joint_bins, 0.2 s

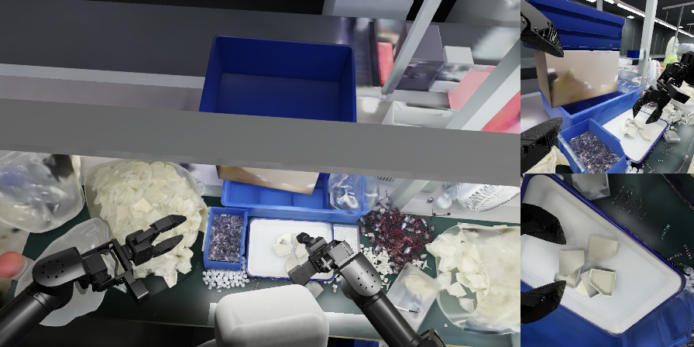R joints -8 -37 34 -113 59 0 70, 401 -129 38, 31 23 -92, 71 59 39, 59. L joints 85 74 59 -124 -27 -25 7, 375 225 279, 58 -74 -32, -25 22 -94, 92. Camera 72 14 1265, 44 2 -90, 7 -100 1

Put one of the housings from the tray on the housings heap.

127 130 130 132 129 127 126 161 128 128 128 128 128 128 128 255
